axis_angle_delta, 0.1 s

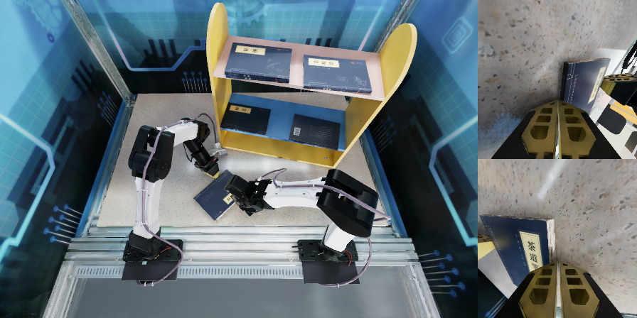R 182 1 12, 28 27 -92, -65 -65 -39, 0. L 290 105 14, -45 -45 -77, -50 -59 63, 0. Camera -113 1 849, 50 0 -86, 0 -100 -1

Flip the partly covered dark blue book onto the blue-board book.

right position: 0.4 0.3 0.2; rotation: 0.68 -0.69 -0.26 1.5
left position: -1.4 -1.0 3.6; rotation: -0.58 0.63 0.52 7.2
